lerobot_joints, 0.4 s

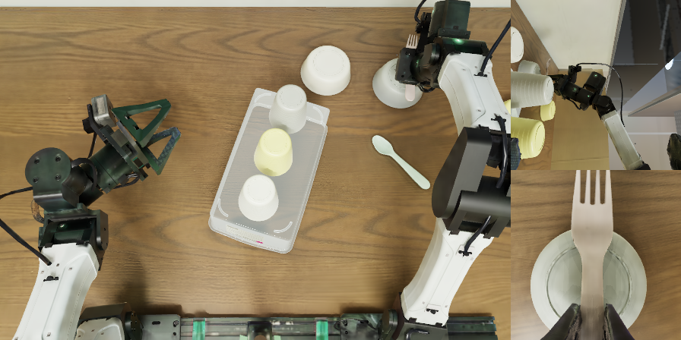R joints -8 126 102 -39 0 0, 531 -330 88, 44 -7 -90, -15 -99 0, 15. L joints 6 63 28 35 54 -91, 322 146 280, 67 -74 -1, 2 0 100, 92. Camera 35 16 889, 32 -1 -95, 0 -100 1
{"right_j1.pos": -7.7, "right_j2.pos": 125.9, "right_j3.pos": 102.3, "right_j4.pos": -38.9, "right_j5.pos": 0.1, "right_j6.pos": -0.3, "right_grip.pos": 17, "left_j1.pos": 5.7, "left_j2.pos": 62.7, "left_j3.pos": 28.1, "left_j4.pos": 35.3, "left_j5.pos": 54.4, "left_j6.pos": -90.6, "left_grip.pos": 99}

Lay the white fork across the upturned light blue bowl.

{"right_j1.pos": -7.4, "right_j2.pos": 125.6, "right_j3.pos": 98.6, "right_j4.pos": -35.1, "right_j5.pos": 0.3, "right_j6.pos": -0.4, "right_grip.pos": 11, "left_j1.pos": 5.7, "left_j2.pos": 62.7, "left_j3.pos": 28.1, "left_j4.pos": 35.3, "left_j5.pos": 54.4, "left_j6.pos": -90.6, "left_grip.pos": 100}
